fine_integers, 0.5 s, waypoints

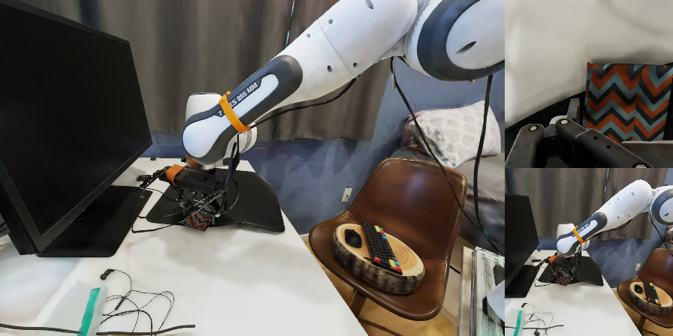R 667 276 11, -2 0 -100, 89 45 -1, 88. Camera 214 593 398, 62 -70 -36, -71 -69 12
66678,27600,1140,-16352,-26653,130,8795

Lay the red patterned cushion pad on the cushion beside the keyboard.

67299,27844,-360,-16744,-26587,90,8800
